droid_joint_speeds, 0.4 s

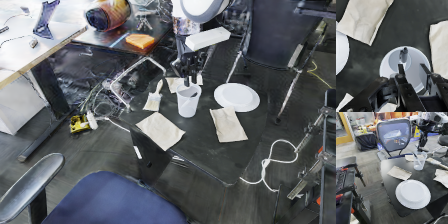R joints -1 40 0 -94 7 126 23, 641 14 157, -17 10 -98, 49 87 0, 28. Camera 427 585 599, 34 -63 -70, -88 -47 0

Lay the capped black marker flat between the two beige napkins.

[-0.01, 0.03, 0.01, 0.03, -0.02, -0.02, -0.06, 0.69]
